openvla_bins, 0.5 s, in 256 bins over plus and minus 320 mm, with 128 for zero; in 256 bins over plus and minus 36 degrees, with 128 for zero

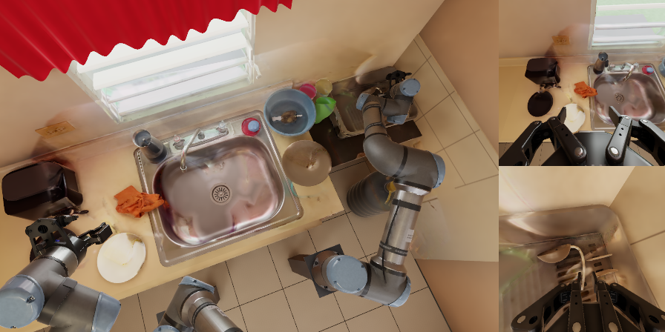R 732 -372 1489, 15 -11 98, 98 -7 -16, 25. L -438 177 761, -17 -17 97, 95 -30 12, 88. Camera 1395, 0 -30 -95

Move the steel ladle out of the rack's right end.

129 127 138 128 128 128 73 128 128 128 128 128 128 255
